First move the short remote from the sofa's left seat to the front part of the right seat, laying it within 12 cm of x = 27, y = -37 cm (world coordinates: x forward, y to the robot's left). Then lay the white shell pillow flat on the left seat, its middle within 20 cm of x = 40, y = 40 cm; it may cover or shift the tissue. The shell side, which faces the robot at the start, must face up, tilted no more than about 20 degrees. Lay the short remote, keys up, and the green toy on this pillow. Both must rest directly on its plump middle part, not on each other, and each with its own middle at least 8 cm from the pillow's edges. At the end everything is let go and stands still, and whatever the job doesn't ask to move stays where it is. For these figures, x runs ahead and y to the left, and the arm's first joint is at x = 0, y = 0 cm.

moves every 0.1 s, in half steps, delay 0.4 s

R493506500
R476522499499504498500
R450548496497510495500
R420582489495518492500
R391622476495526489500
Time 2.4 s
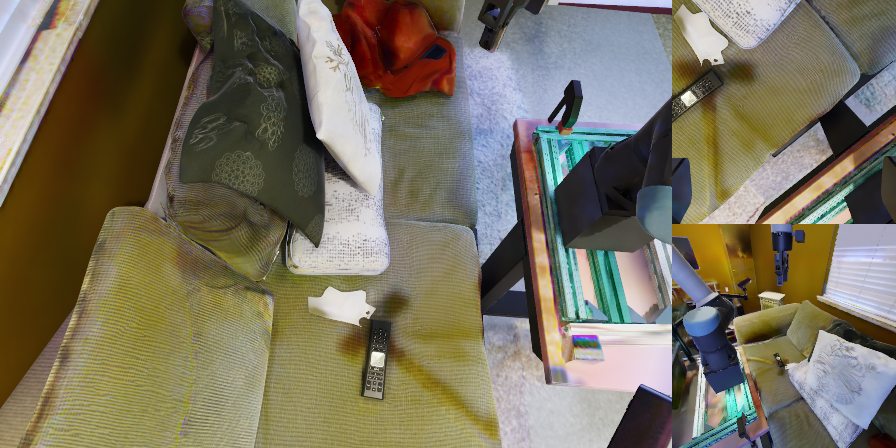C564 R554591355499600502570500572085

R371666460495532484500
R359708437496538482500
R392674445497530483500
R398704424498534482500
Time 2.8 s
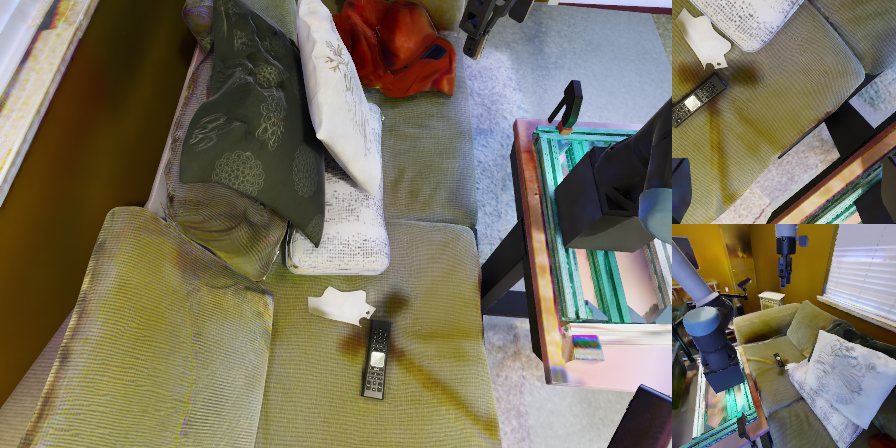C564 R548596355500600501572499569085

R412734404500536481500
R435694418501528483500
R445730397503532482500
R465756380505536478500
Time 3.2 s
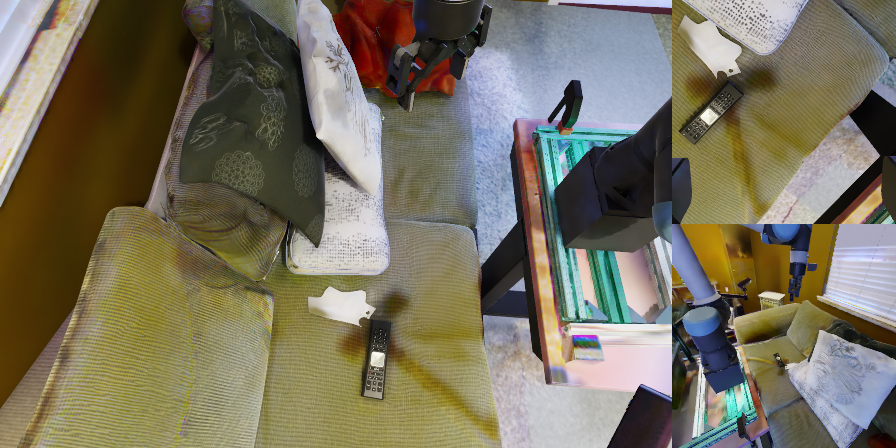C564 R532616350506600499581496559085

R480710400506528482500
R499734385507532481500
R523746377509534480500
R527698403508526483500
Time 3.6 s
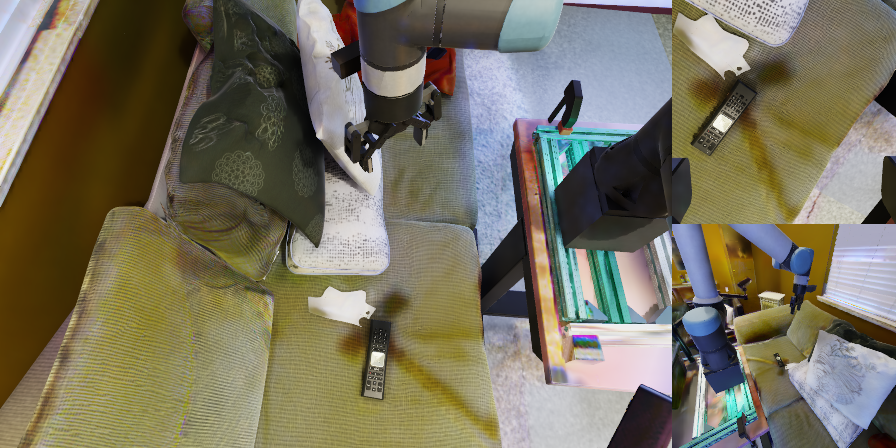C564 R522641340512599498588490547085

R547708398511528484500
R561704401511526484500
R573700405512526485500
R575680416510524486500
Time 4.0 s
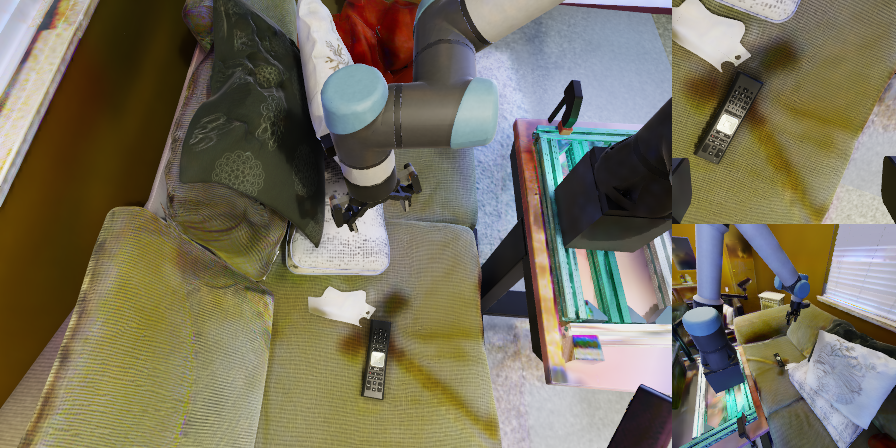C564 R520668326519598499592482535085

R566640435510518489500
R549594458506512491500
R535556476504506495500
R523530488
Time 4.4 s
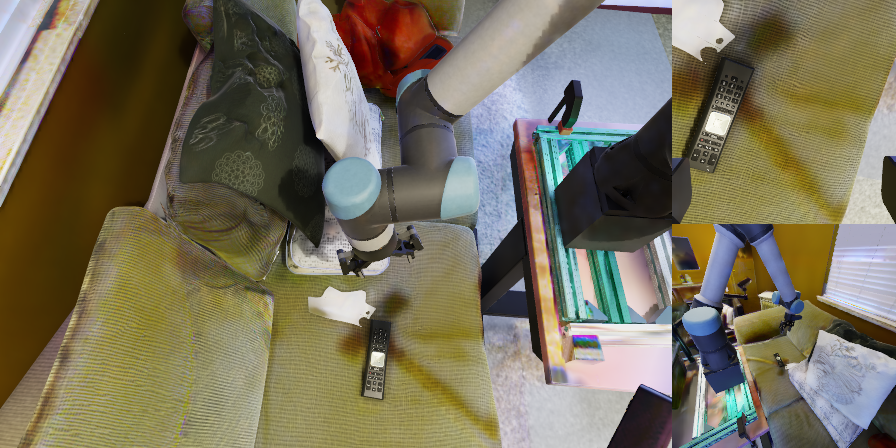C564 R525692315525597501594475523085

R517516494
R512508497
R511506498
R509504499
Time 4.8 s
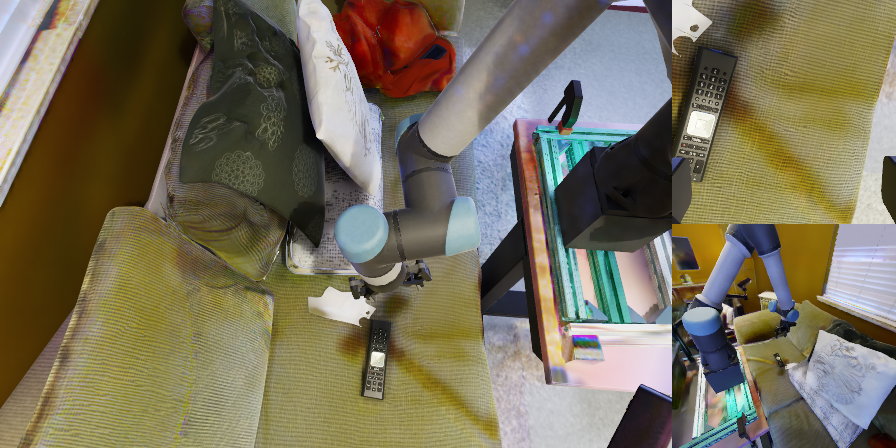C564 R530705309528596502594472517085

R506502499
hold
hold
hold
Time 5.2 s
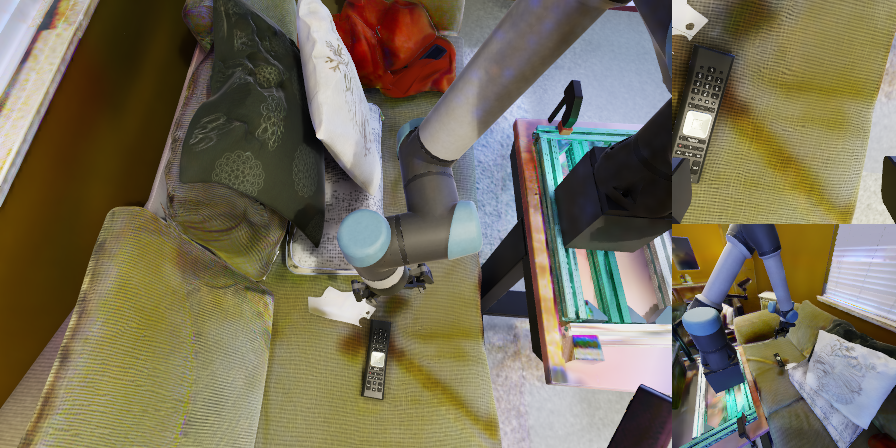C564 R532706308529596502594471517085

hold
hold
R493510497501502502500
R481536488503506505500
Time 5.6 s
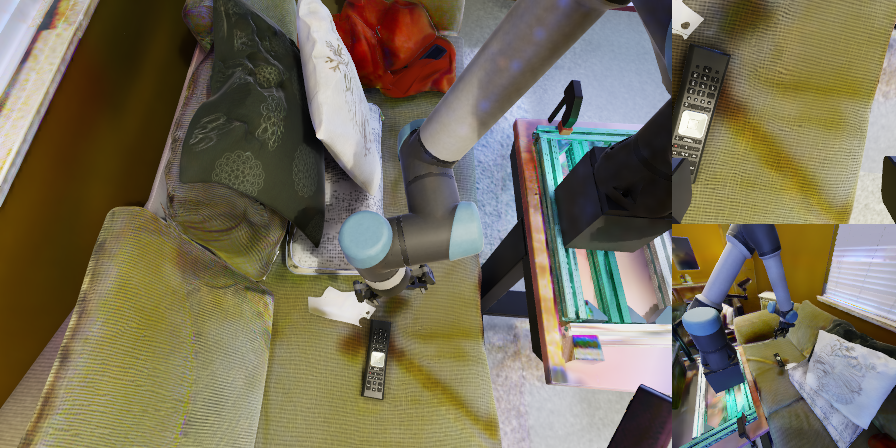C564 R532707308529596502594471517085

R462578477504512510500
R444628459504518518500
R435676444506522525500
R436716431505528530500
R449744421504532533500
R465694437503524527500
R482700438501526528500
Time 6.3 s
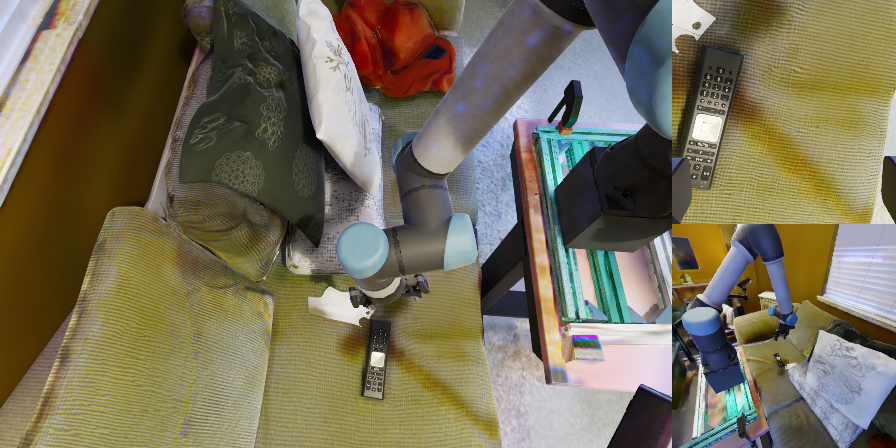C564 R529715305526597503596474512085

R501698441500526526500
R513698442498526527500
R522682448498524523500
R523642462497518518500
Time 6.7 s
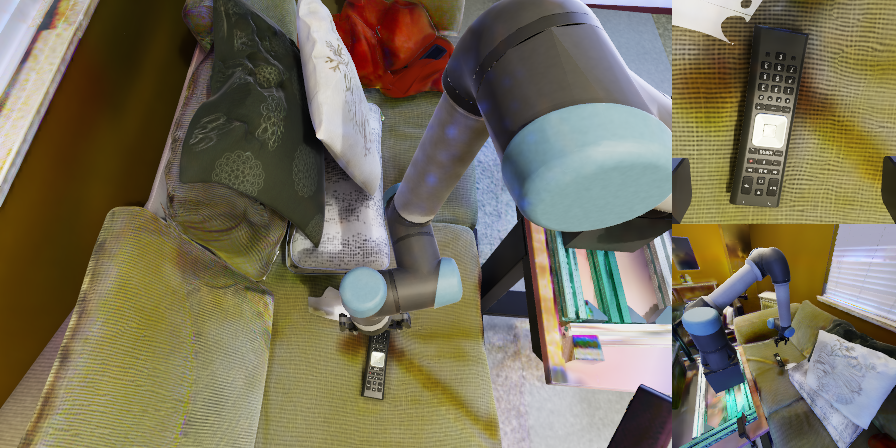C564 R523741297515599502599485500085

R517594475499512513500
R510556486498508508500
R505528492499504506500
R500514496
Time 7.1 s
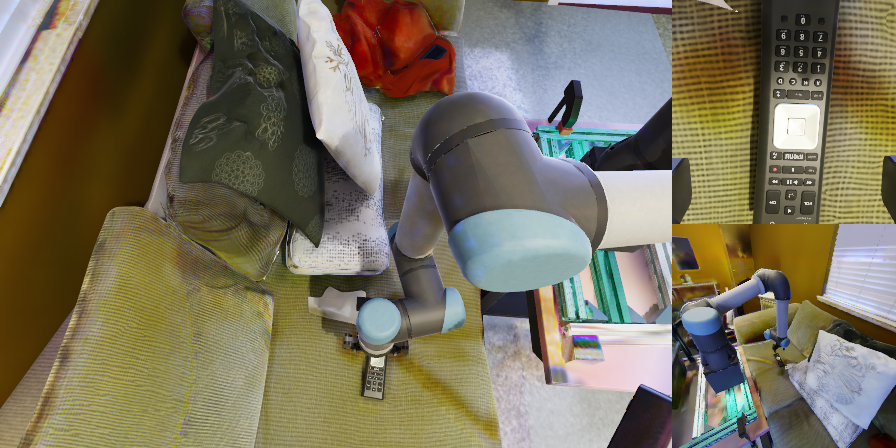C564 R524763290505600501599495490085

R496506498
R496502498
R496500498
hold
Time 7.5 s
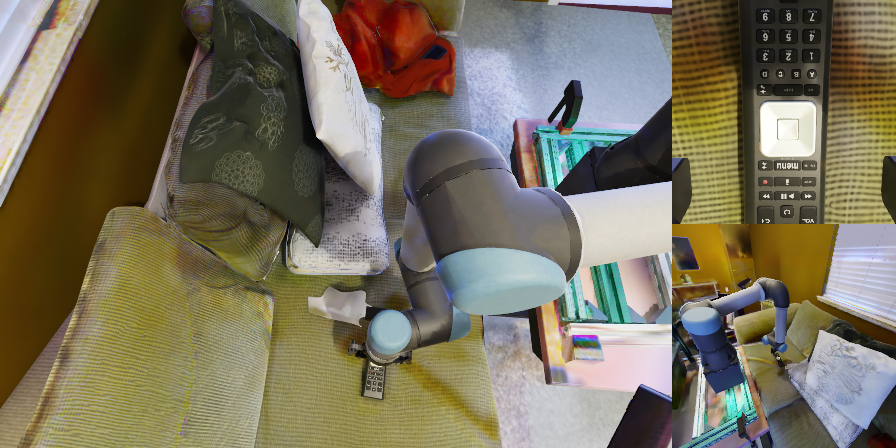C564 R526772288501600500599499486085

hold
hold
hold
hold
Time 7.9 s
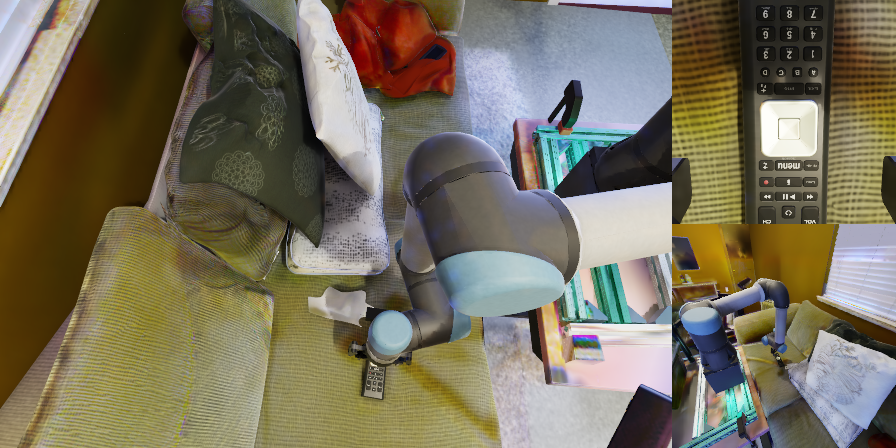C564 R526773288500600500599500486085

R500512504500500500489
R503522508500500500489
R502534511500500500489
R503542512
R502546515
R502548515
